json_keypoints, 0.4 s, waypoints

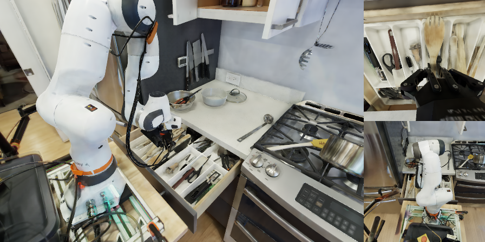R 349 83 -60, 8 -2 -100, 0 100 -2, 21. Camera -37 -506 632, 52 62 -58, 76 -65 -2
{"arm": {"points": [339.3, 85.4, 59.2, 349.1, 62.5, -59.9, 349.2, 103.5, -60.7]}}

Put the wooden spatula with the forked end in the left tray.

{"arm": {"points": [357.5, 95.5, 32.4, 370.5, 85.5, -86.9, 370.3, 105.5, -86.9]}}
